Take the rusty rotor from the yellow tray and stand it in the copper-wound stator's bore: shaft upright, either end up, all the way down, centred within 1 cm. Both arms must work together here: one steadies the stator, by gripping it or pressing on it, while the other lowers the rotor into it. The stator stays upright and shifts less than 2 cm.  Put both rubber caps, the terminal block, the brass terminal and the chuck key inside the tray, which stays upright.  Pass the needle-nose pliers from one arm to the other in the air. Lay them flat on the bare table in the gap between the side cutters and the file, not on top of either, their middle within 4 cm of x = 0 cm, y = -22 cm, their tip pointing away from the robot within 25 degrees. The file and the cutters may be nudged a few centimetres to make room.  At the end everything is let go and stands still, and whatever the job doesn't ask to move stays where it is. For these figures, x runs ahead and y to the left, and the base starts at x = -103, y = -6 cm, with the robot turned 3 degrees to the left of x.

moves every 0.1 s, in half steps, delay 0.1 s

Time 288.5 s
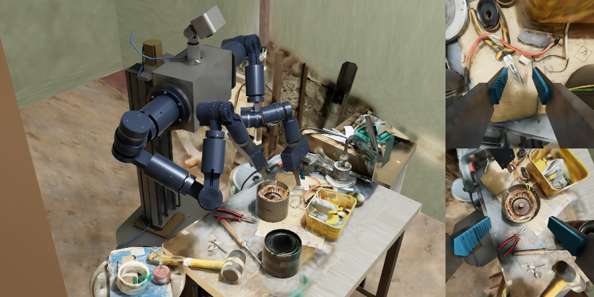C535 R533776608537591520547500412081e491760555 L578816646523596486454498411036e547781710 E505558

L508496510501468497500e501492491
L506496510501470497500e499492492
L506496508501474497500e499494492
L505496507500478496500e500494494
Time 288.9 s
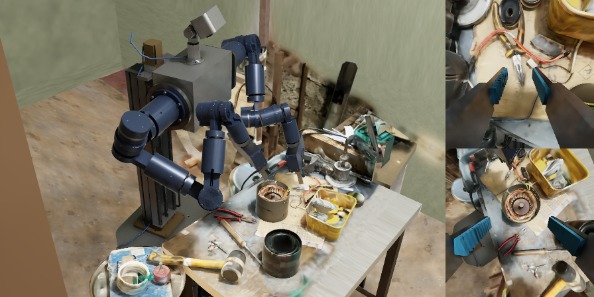C535 R533776608537591520547500412081e491760555 L580815648527596494479500402036e547780708 E505558

L505496507498480496500e500496496
L502498506499484498500e500496496
L502498504502488499500e500496496
L502498504500490500500e500496496
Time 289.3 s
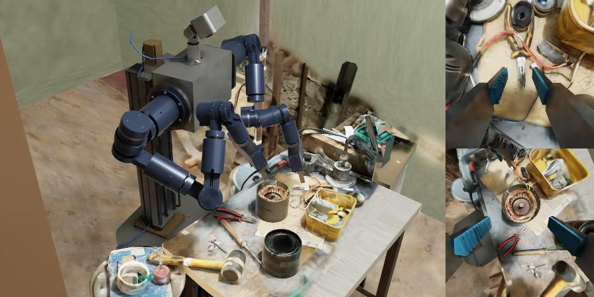C535 R533776608537591520547500412081e491760555 L580814649530595497490500401036e547779707 E505558

L501498502499494498500e500500500
Le500500500
hold
hold
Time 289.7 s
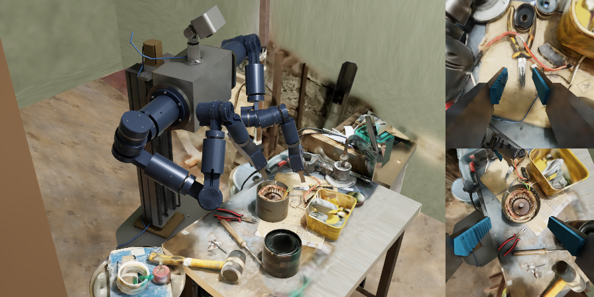C535 R533776608537591520547500412081e491760555 L581814649531595498493500400036e547778707 E505558

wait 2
L499512498500498500487
L498522494500498500487
L496526495
L496528495e511506511
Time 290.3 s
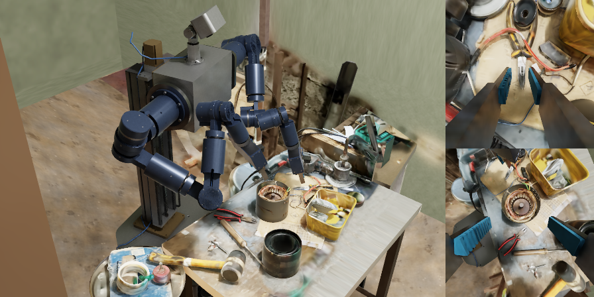C535 R533776608537591520547500412081e491760555 L580817648530595498494500400025e547779707 E505558

L497516497e516502508
L504514500
L508524499
L506520500
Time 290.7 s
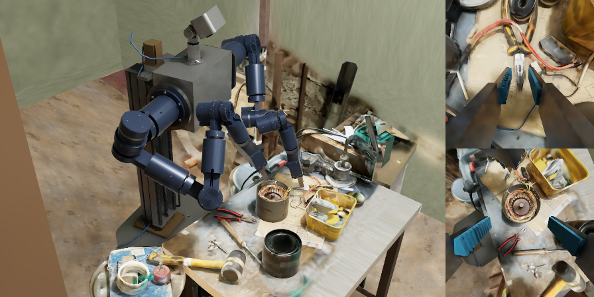C535 R533776608537591520547500412081e491760555 L580821648531595498494500400025e548780709 E505558

L504514500
L504516500
L503512501
L502508499
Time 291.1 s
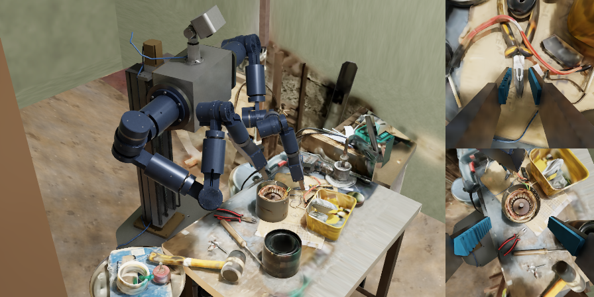C535 R533776608537591520547500412081e491760555 L581824648531595498494500400025e548781710 E505558

L502504499e510498504
Le510498504
L500500500500500500476
L500502500498500501476
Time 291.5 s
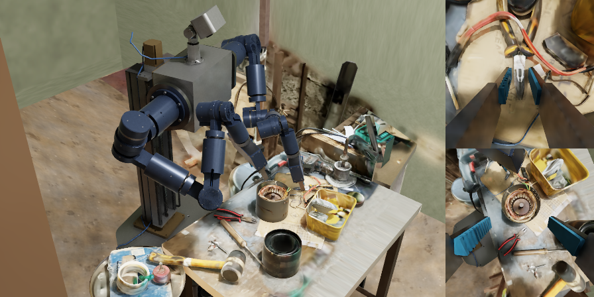C535 R533776608537591520547500412081e491760555 L581825648530595498495500400015e549781711 E505558

L500500500500500500486
L498500501501500502486
L500500500500500500486
L492498501499500503490
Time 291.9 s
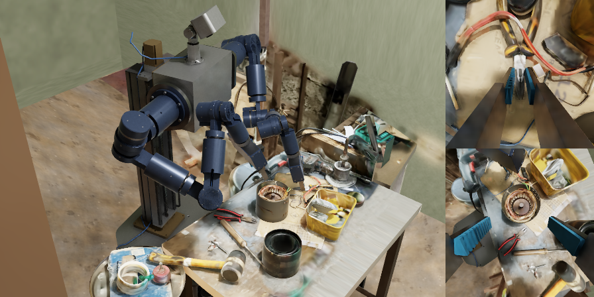C535 R533776608537591520547500412081e491760555 L581825648530595498495499400015e549781711 E505558

L484496502
L478498505
L474500506
L473500507
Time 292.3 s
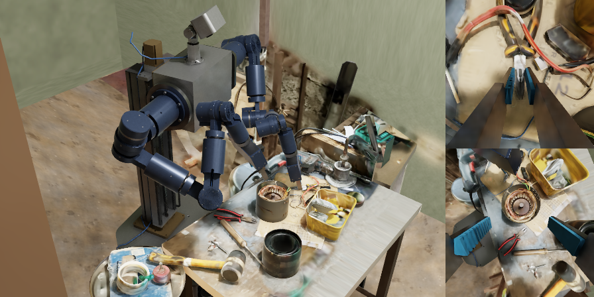C535 R533776608537591520547500412081e491760555 L578825649529596498495499400015e548782711 E505558

L473500507
L483500507
L484500509
L477500512501500502490
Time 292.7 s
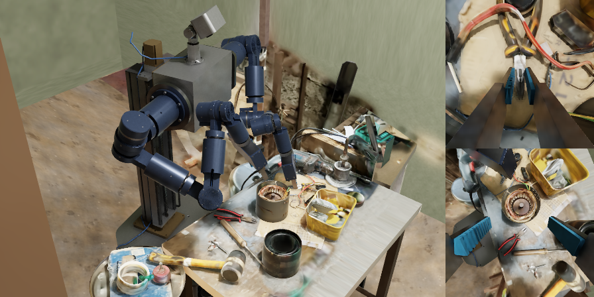C535 R533776608537591520547500412081e491760555 L573825650529596498495500400015e545784712 E505558

L477500512
L477500512
L476500514
L476500514501498502490
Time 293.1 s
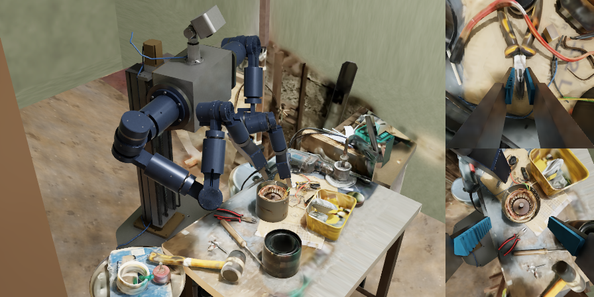C535 R533776608537591520547500412081e491760555 L568825653528596498494499400015e543785713 E505558

L483500511
L483500511
L479500513
L479500513
